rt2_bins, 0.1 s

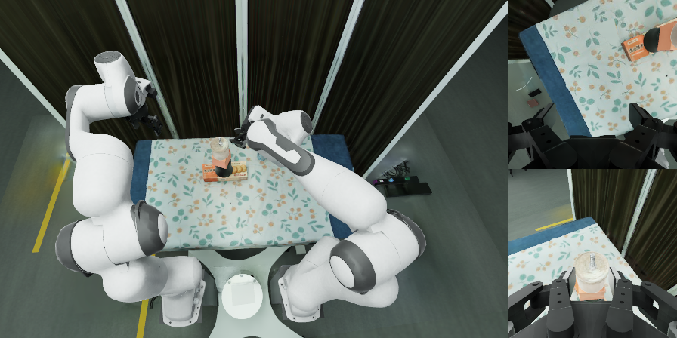R 502 12 393, 33 68 -65, 90 -43 1, 40. L 516 349 417, 0 0 -100, -36 -93 0, 85. Camera -106 -23 1238, 47 -3 -88, -3 -100 2

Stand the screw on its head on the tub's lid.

1 128 128 128 128 128 128 134 128 128 128 128 128 128 0
